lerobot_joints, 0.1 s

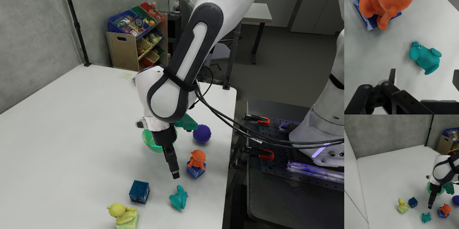R joints 4 36 14 -123 22 142 -32, 443 215 109, -33 29 -90, -43 80 41, 80. Camera 347 554 663, 22 -73 -65, -96 -29 0
{"j1.pos": 4.0, "j2.pos": 35.8, "j3.pos": 13.7, "j4.pos": -123.1, "j5.pos": 21.9, "j6.pos": 141.6, "j7.pos": -32.4, "grip.pos": 92}

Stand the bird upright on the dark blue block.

{"j1.pos": -0.3, "j2.pos": 44.1, "j3.pos": 14.3, "j4.pos": -112.1, "j5.pos": 25.5, "j6.pos": 128.2, "j7.pos": -30.5, "grip.pos": 92}
